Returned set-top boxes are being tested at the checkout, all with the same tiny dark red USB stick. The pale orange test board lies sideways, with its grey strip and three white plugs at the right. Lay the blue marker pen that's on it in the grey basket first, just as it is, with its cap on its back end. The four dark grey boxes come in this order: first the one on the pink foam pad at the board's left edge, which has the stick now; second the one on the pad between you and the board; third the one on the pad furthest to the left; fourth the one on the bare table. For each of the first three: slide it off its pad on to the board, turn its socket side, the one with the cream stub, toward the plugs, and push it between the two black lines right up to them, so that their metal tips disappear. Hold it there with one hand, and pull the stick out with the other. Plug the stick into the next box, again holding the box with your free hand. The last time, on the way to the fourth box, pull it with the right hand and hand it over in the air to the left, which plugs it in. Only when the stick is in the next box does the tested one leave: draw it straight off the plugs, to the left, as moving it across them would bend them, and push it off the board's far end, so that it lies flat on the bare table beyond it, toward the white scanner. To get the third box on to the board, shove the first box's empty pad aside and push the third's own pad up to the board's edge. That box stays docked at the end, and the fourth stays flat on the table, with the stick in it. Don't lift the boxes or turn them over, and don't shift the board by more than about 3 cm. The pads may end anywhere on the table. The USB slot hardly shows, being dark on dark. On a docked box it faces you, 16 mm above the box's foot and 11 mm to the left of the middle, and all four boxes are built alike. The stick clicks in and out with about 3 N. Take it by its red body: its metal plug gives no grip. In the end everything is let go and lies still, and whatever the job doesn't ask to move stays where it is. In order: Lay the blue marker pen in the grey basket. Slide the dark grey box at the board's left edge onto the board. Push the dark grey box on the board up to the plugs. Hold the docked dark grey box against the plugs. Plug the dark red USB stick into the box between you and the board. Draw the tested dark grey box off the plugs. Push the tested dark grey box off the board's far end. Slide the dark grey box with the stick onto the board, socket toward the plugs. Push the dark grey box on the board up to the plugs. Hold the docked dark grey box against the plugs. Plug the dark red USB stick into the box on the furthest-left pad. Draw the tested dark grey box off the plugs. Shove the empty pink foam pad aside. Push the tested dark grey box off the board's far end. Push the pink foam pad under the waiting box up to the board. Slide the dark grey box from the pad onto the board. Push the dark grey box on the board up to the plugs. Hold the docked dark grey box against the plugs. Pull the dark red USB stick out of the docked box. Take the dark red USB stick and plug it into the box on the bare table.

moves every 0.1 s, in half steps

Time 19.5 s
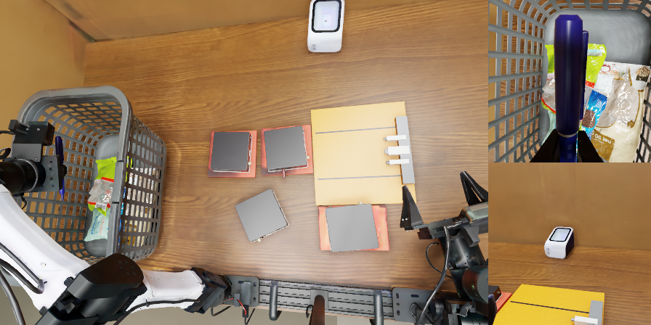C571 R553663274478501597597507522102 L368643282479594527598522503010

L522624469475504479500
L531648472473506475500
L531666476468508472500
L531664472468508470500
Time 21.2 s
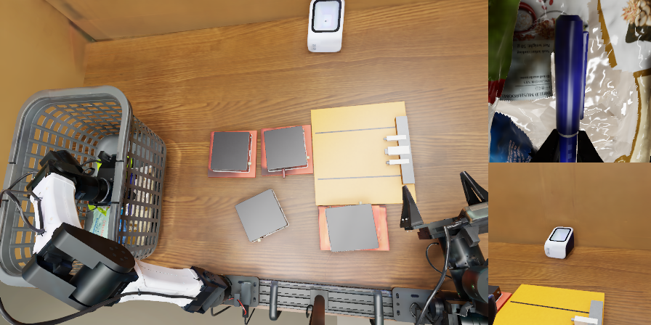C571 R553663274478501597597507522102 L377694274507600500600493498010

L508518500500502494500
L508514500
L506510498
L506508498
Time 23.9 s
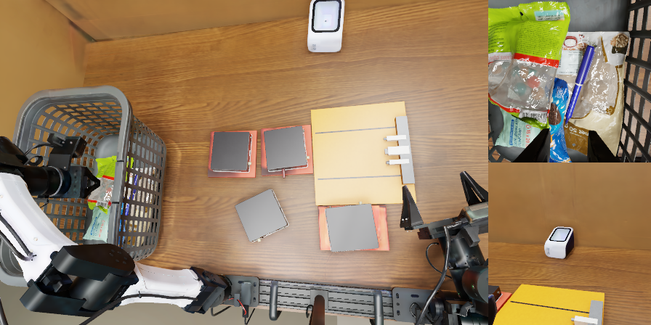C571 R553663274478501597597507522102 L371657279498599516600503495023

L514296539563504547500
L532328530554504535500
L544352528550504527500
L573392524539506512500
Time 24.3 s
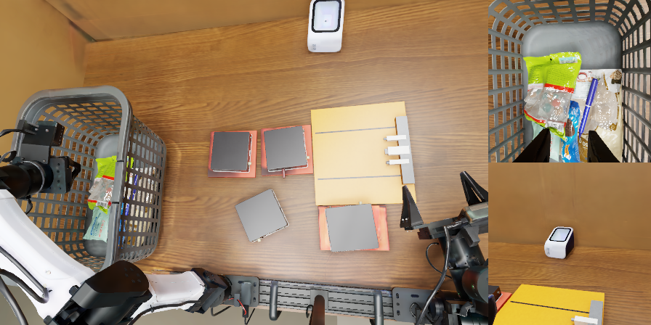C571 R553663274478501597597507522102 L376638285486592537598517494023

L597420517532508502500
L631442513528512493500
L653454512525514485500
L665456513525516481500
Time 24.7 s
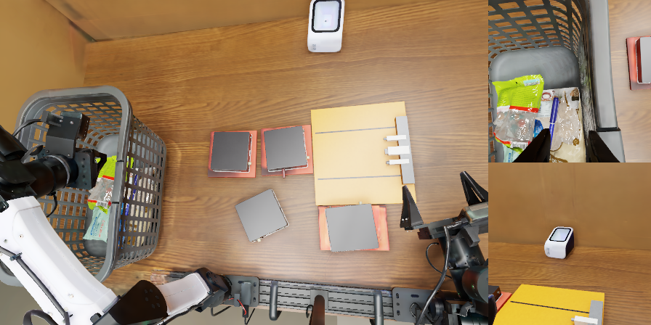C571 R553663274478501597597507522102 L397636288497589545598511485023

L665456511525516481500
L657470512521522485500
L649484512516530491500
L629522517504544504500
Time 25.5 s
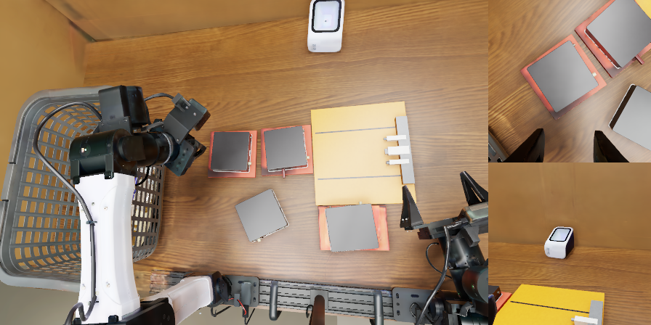C571 R553663274478501597597507522102 L442655296522594527574502433036

L576602530486592541518
L572600536488592539525
L568598540490592539517
L558590535494580534510
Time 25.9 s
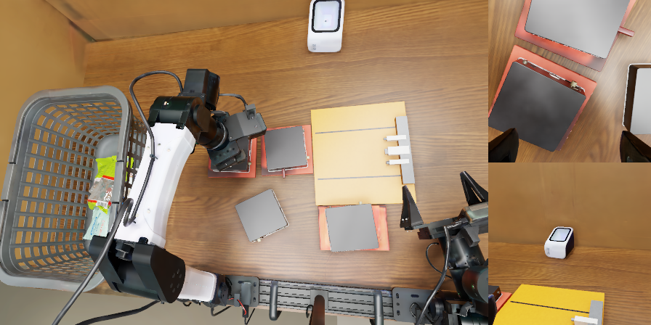C571 R553663274478501597597507522102 L457679298513599500533496406066

L550576535497570528500
L530564530503546518500
L515564525507528510500
L503548524512514505500
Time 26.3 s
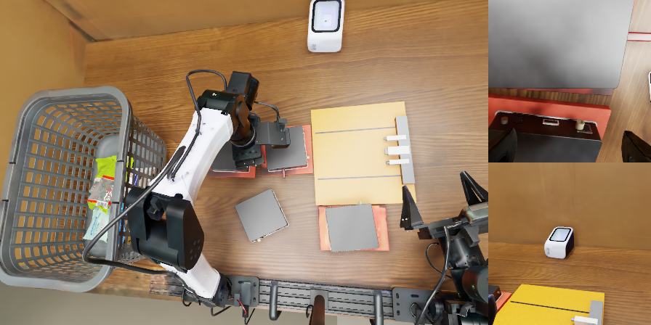C571 R553663274478501597597507522102 L463696300504600492510492401067

L499538516510508503500
L499510518512506503500
L501490518512504503500
L501480520512502501500
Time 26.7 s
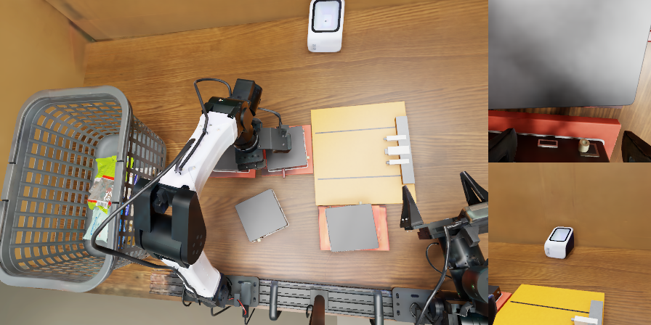C571 R553663274478501597597507522102 L463702300503600492508492401067

L503478520512502501500
L501478520512502501500
L501478520512502501500
L503478518510502501500
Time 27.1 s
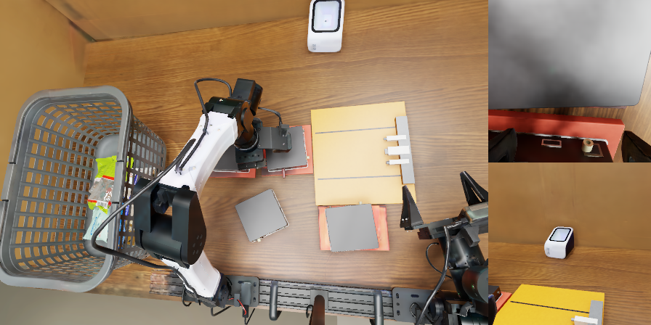C571 R553663274478501597597507522102 L462702300502600493508493401067

L503478514508502500500
L503478514508502500500
L503478514508500498500
L503480514508500498500
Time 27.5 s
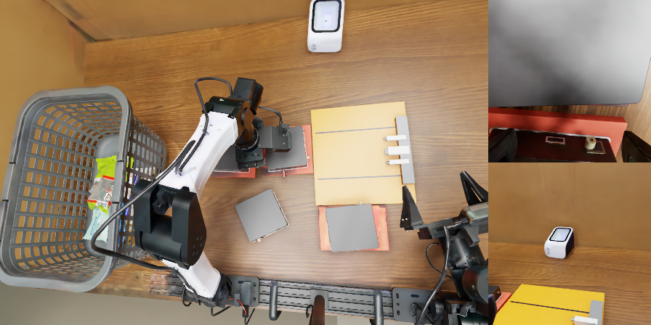C571 R553663274478501597597507522102 L463701301502600495507495400067

L503484510
L502492504
hold
hold
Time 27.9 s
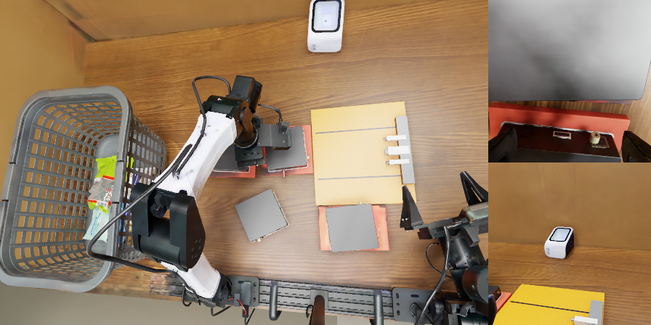C571 R553663274478501597597507522102 L463699302502600497507497400067

hold
R506506506494502498500 L498506504499498490500
R513512511490506499500 L494514506499498482500
R517512521478508497500 L498526502497498484500
R519504525472510497500 L492538492493498490500
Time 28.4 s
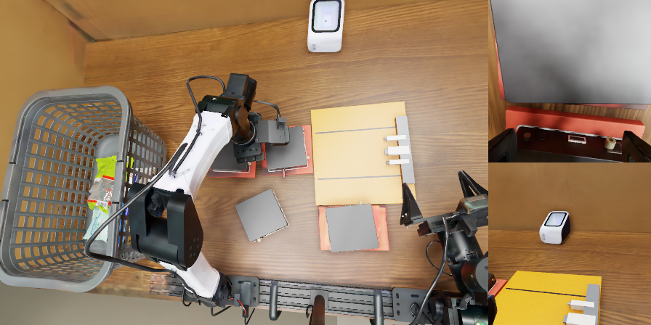C571 R555669276480513597598510519102 L463699306508600501507501400067

R524492533468512498492 L495548482492498494500
R528484537468512498492 L497554478490500495500
R532492542464514496492 L513546477490506493500
R532496544462514496500 L529538478489512489500
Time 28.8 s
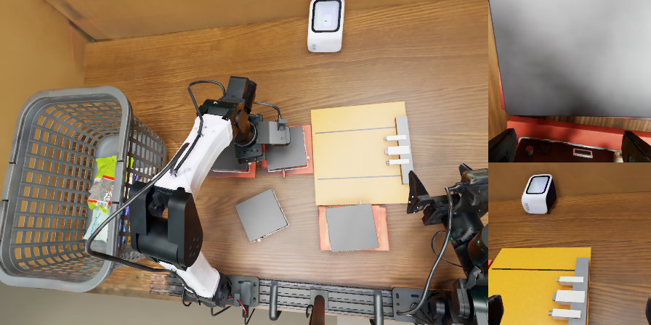C571 R558673281485538591598514510092 L464702307511599504506503400067

R533496548460516496493 L550532489497528480500
R535494552458518498495 L564528501503540474500
R537494556458518498493 L574528494497546472500
R539494558458518498495 L577530486491546472500
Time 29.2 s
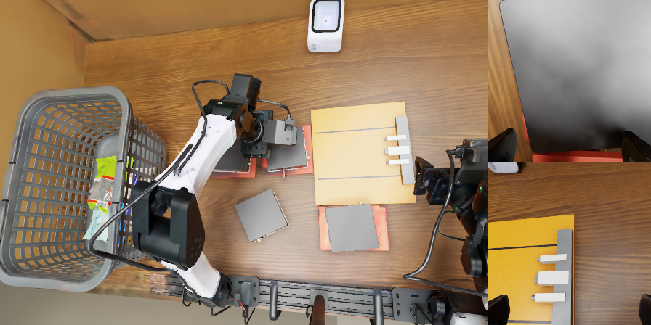C571 R562678287491566574599515499083 L472701310522597507489510401067

R539496558458518498493 L587534479484532469500
R539494560458518498495 L594538467480518465500
R539496562458520498492 L598542453476506463500
R539498562458520496494 L597548441470500462500
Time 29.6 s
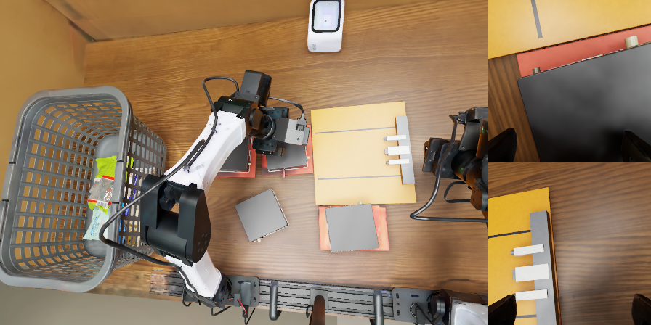C571 R567682294495587549598512487074 L483700310535593506480514403067

R537500562458520496493 L587546431468484468500
R539502560458518496495 L578542428469468476500
R537502558460518496493 L582548424467468480500
R537504554462518496495 L580554418465474488500
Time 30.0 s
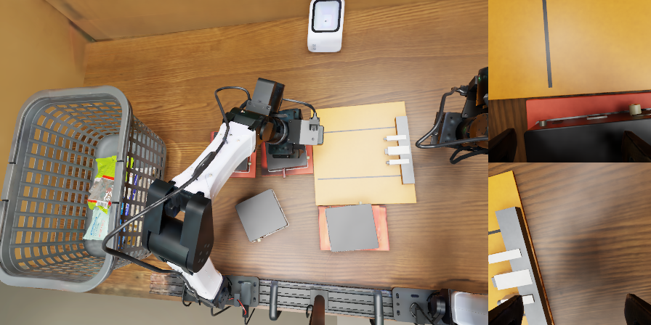C571 R571686301498598520597506477065 L493700309544589512493516402067

R530502546468514496500 L548554427466482494500
R526502539474512495500 L525552435468488496500
R517498527480508497500 L509550443470494498500
R513496521486506499500 L498540466478494499500
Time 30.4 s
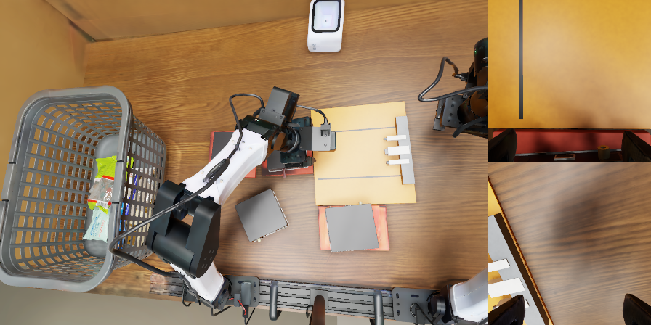C571 R574688305499600501596501472064 L499702303546588508498510401067

R511494517494506498500 L495538472482494501500
R509494516 L495538474482496501500
R509494512 L495534478484496501500
R509494510 L493530482488498503500
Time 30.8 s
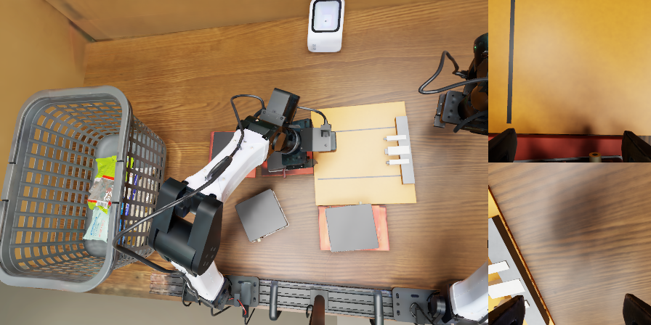C571 R574688306499600499596501471064 L500704302548588504500505400067

R509494510 L491524484492500504500
R506494508 L489522487494500506500
R504498504 L489518491496500506500
L489518491496500506500
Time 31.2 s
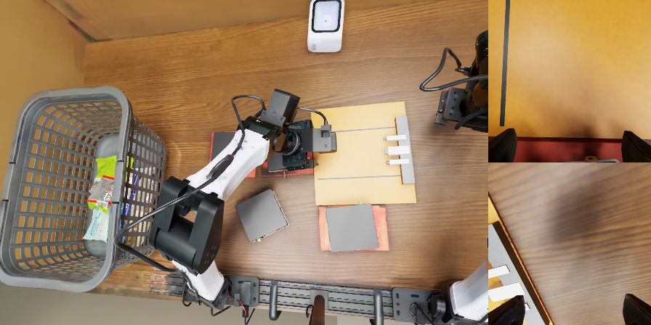C571 R575687307500600500595500470064 L500704301549587503501503400067

L490516493498500506500
L490516495498502506500
L490514495498502506500
L490514495498502506500
L492512494498502506500
L492512494498502506500
L492512494498502506500
L492512494498502506500
L490512495498502506500
L490512495498502506500
L490512495498502506500
L492512494498502506500
L492512494498502506500
L494480500502500506500
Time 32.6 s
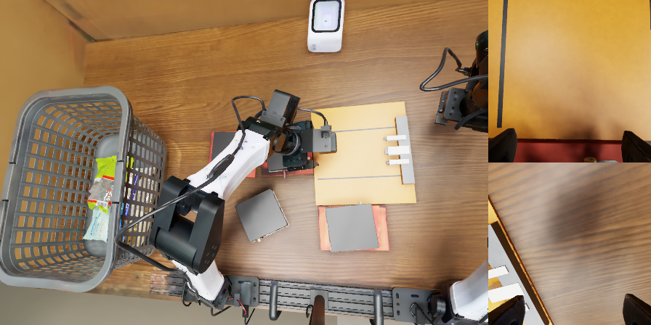C571 R575687307500600500595500470064 L500705301549587502500503400067

L496450508504500506500
L477430515505498510500
L460414530513498511500
L424414542517496523500
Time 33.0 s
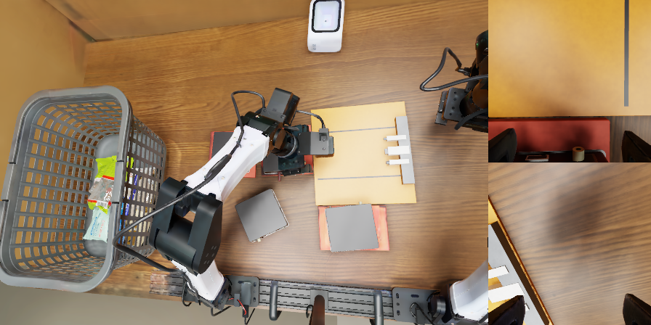C571 R575687307500600500595500470064 L495703296540591493500493400067

L389414556522494531500
L361426563520494539500
L347442562518494545500
L369460555518496539500
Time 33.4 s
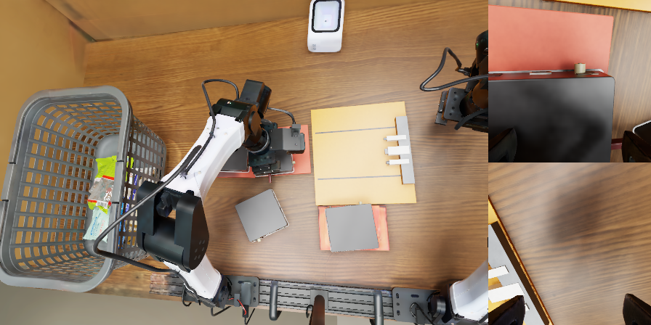C571 R575687307500600500595500470064 L472700297519598489507488401067

L404472545516500529500
L450486541519504515500
L480496543522504505500
L496492536520504501500
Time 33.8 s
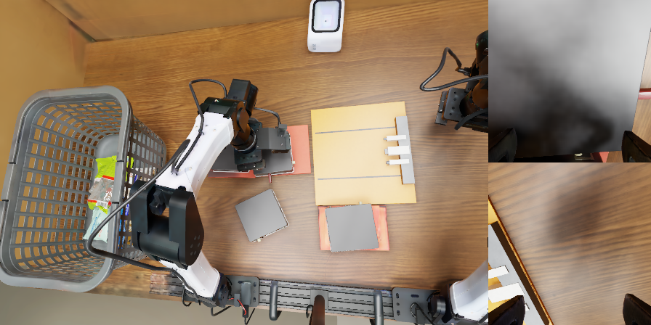C571 R575687307500600500595500470064 L463701299509599491508490401067

L497488528516502499500
L497486528514502499500
L499486528514502499500
L499486528514502499500
L499486528514502497500
L499486528514502497500
L499486528514502497500
L499486528514502499500
L497486528514500499500
L497486528514500499500
L499486528514500499500
L499486528514500499500
L500466532516500497500
L500444534518498497500
L501442520518482495500
